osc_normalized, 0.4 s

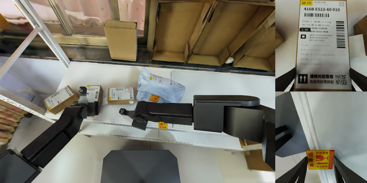R 396 5 13, -1 1 -100, 96 -29 -1, 48. L 478 270 44, 55 -1 -83, -1 -100 1, 71. Base. Camera 218 24 651, 50 0 -87, -1 -100 0

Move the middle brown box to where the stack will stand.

[-0.055, 0.014, 0.228, 0.244, 0.182, -0.295, 0.10, -0.064, -0.064, 0.137, -0.091, 0.106, -0.073, -0.10, 0.000, 0.000, 0.001]
